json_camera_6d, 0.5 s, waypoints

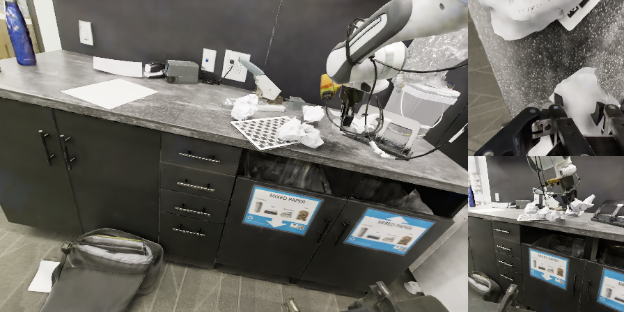R 397 -107 831, 8 74 67, 29 -66 69, 33. Camera 368, 19 -83 -53
{"arm": {"position": [0.397, -0.107, 0.831], "rotation": [-0.955, -0.137, 0.265, 0.287, -0.661, 0.693], "gripper": 0.033}}

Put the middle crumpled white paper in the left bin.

{"arm": {"position": [0.383, -0.064, 0.777], "rotation": [-0.959, 0.158, -0.235, -0.279, -0.672, 0.686], "gripper": 0.000}}
